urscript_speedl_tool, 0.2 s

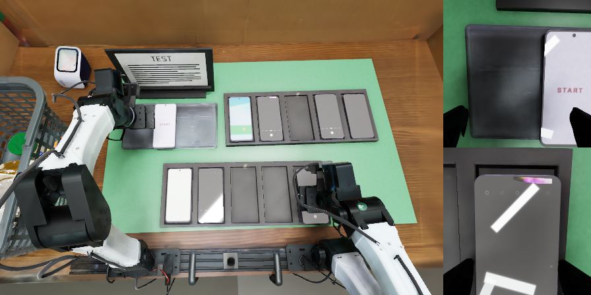R 269 739 113, 0 96 29, 100 -1 3, 75. L -261 707 337, -1 94 33, 100 0 2, 94. Camera 791, 0 94 33, 100 0 0

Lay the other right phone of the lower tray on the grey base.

speedl(in_tool([0.009, 0.000, -0.001, -0.03, 0.01, -0.03]), a=5) # right
rq_move(84) # right
speedl(in_tool([0.000, 0.000, 0.000, 0.00, 0.00, 0.00]), a=5) # left
rq_move(0) # left
